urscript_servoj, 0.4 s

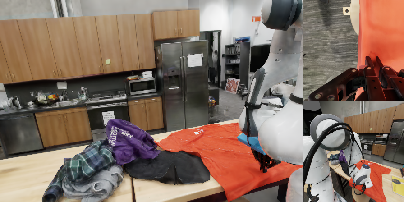R joints -31 5 -3 -166 -5 171 62, 283 -180 30, -2 1 -100, 100 -1 -2, 9. Camera -212 437 576, 94 -23 -26, -26 -96 -10
servoj([-0.5359, 0.0909, -0.0471, -2.8889, -0.0931, 2.9904, 1.0784])
rq_move(228)

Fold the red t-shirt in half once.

servoj([-0.4843, -0.2135, -0.0285, -2.8177, -0.0438, 2.6312, 1.0871])
rq_move(254)
